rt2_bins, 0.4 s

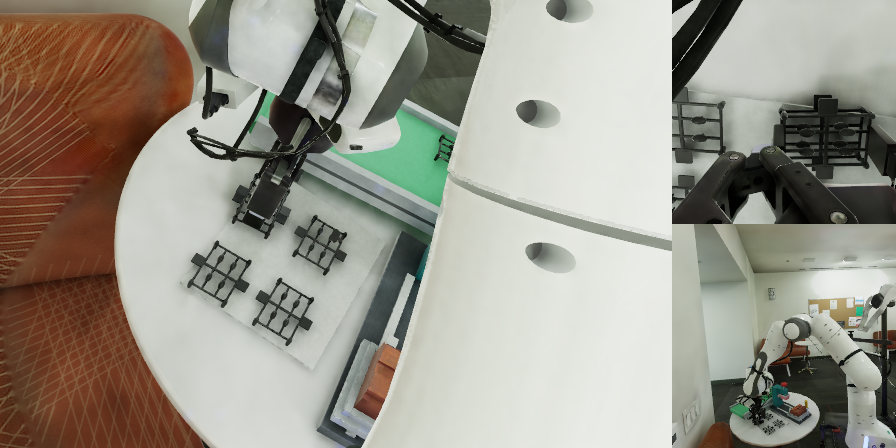R 544 -217 24, 0 0 -100, 82 -58 0, 62. Camera 0 197 702, 52 -50 -69, -30 -86 40

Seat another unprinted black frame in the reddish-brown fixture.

0 126 129 132 128 128 128 193
